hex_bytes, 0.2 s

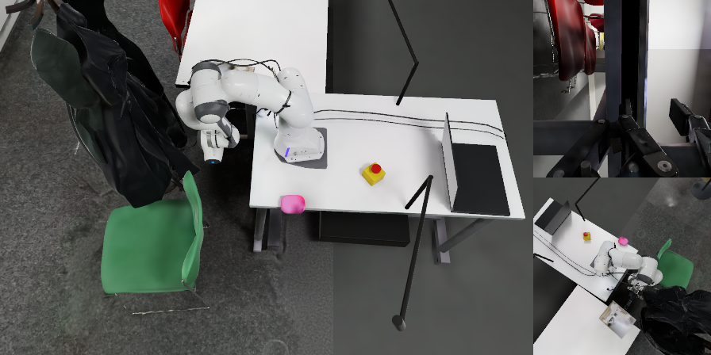R -239 1605 1242, 2 -1 100, 0 -100 -1, 45. Camera 1611, 0 89 46, 100 0 0

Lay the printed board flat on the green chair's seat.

8017FC8008008008007F3
